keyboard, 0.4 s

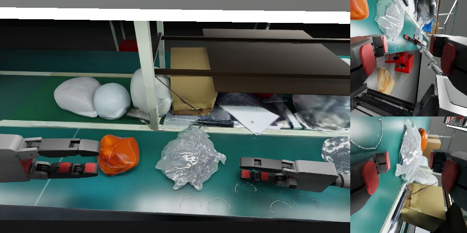R 290 669 328, -93 26 26, -27 -96 -3, 105. L -259 483 269, 93 33 19, 33 -94 1, 106. Base. Head 0 46. Camera 741, 0 72 69, 100 0 0

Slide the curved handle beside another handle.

R> a2 s6 q1
